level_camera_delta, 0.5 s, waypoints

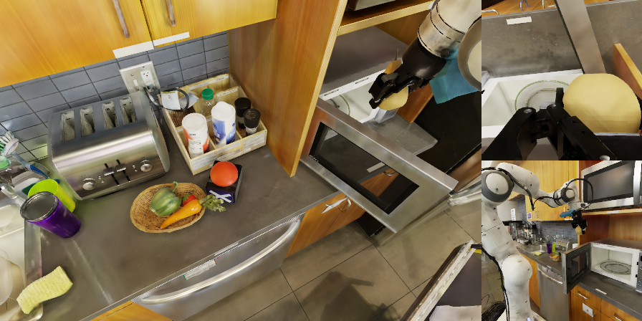R 329 391 458, -4 97 25, -95 4 -32, 61. Camera 769, 0 81 59, 100 0 0

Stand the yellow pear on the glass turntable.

R542530539493484522460
